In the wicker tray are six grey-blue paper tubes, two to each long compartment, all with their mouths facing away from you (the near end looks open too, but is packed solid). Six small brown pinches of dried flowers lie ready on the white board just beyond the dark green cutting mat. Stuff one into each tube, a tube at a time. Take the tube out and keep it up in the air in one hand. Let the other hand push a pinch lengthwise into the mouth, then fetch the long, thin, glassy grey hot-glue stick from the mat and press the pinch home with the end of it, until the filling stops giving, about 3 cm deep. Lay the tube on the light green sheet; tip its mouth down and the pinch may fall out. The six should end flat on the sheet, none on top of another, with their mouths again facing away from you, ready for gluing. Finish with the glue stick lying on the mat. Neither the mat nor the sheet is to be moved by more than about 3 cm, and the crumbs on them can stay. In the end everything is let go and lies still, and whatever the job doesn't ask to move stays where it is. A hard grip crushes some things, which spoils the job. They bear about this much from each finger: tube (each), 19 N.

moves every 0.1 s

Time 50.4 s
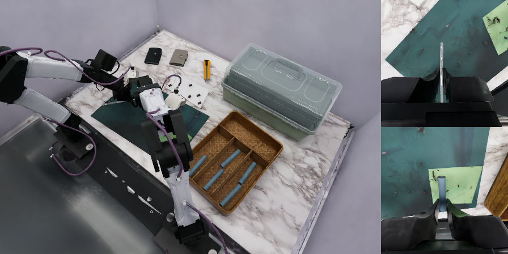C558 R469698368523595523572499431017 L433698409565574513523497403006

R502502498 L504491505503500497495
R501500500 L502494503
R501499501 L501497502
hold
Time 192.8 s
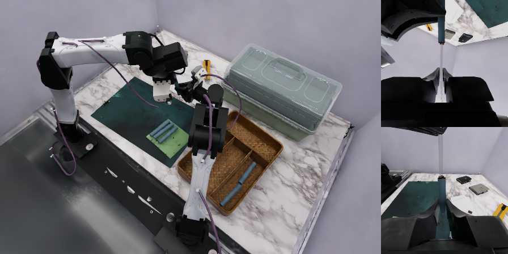C558 R484674407420488558559498581017 L479645408518575563402519505006

L502503501
L501503500
L501503500
L501503500
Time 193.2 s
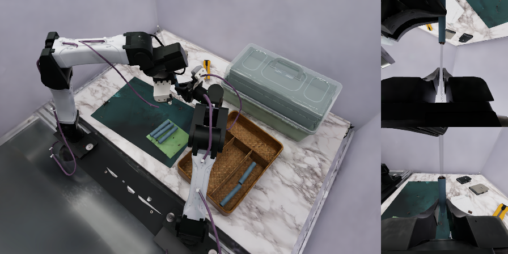C558 R484674407420488558559498581017 L479646408518575563402520505006

L501502500
L501502500
L501502500
hold
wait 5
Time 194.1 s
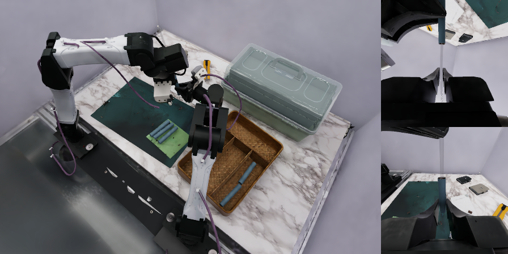C558 R484674407420488558559498581017 L480646408518575563402519505006

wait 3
L500500500
L500501499
L500504499
L501506499
L502511499
L502515499
L502515499
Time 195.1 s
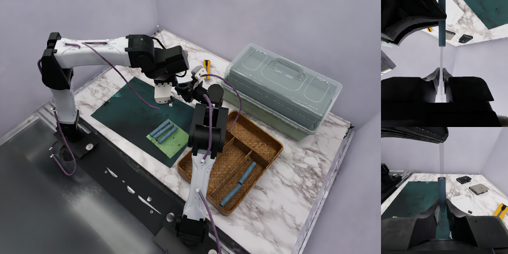C558 R484674407420488558559498581017 L480648408518575563402519505006

L502514499
L503512499
L503514499
L503515499
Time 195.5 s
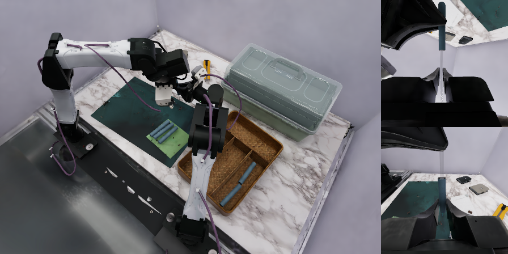C558 R484674407420488558559498581017 L481650408518575564402519505006

L503515499
L502512499
L501509500
L501507500
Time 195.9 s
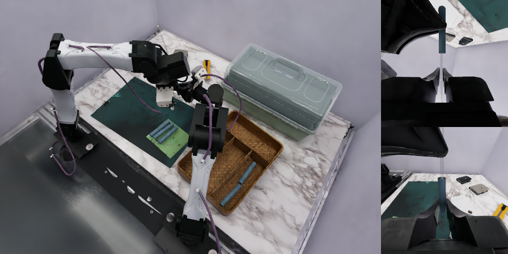C558 R484674407420488558559498581017 L481652408518575564402519505006

L501507500
L501507500
L501507500
L500507499
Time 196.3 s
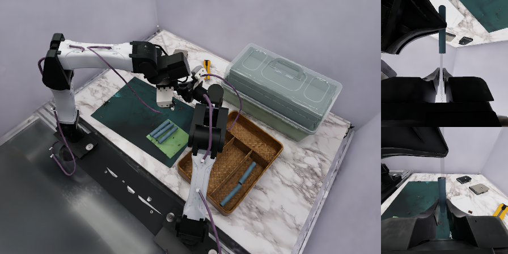C558 R484675407420489558559499581017 L481652408518574564402519505006

L500506499
L500505499
R501498500 L500504499
R500497500 L500503499
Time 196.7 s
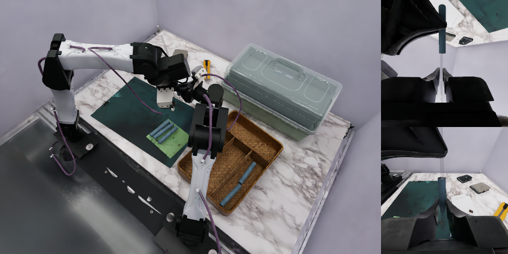C558 R484675407420489559559500581017 L481653408518574565402519505006

R500497500 L500503499
R500497500 L500503499
R500497500 L500502499
R500497500 L500502499
R500497500 L500502499
R500497500 L500502499
R500497500 L497496501
R500497500 L494490502
R500497500 L492484502
R500497501 L491478502
R500499500 L489472503
